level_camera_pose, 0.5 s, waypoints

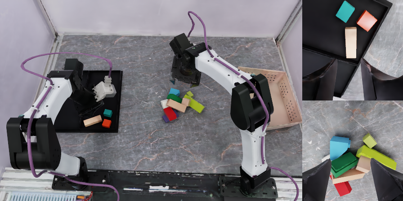R 120 855 574, 3 92 38, 98 5 -20, 64. L -249 855 444, 31 94 13, 37 1 -93, 35. Camera 955, -1 87 50, 100 1 0
R530714394503592538598505480064 L438714361531594513537501407035

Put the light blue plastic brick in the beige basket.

R524722395512594532594499467065 L437714361530594513537501407036
